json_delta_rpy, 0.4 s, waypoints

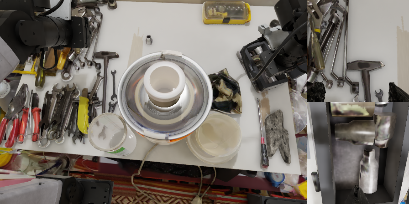R 394 -237 65, 11 -13 -99, 36 -92 16, 0. L 406 309 186, 62 -1 -78, 0 -100 0, 56. Camera 86 67 600, 32 7 -94, 9 -100 -4

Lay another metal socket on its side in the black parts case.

{"right": {"position": {"x": -1.5, "y": -0.2, "z": -36.9}, "rotation": {"roll": 0.0, "pitch": 1.0, "yaw": 0.2}}, "left": {"position": {"x": 0.0, "y": -0.1, "z": 0.3}, "grip": 0.60}}
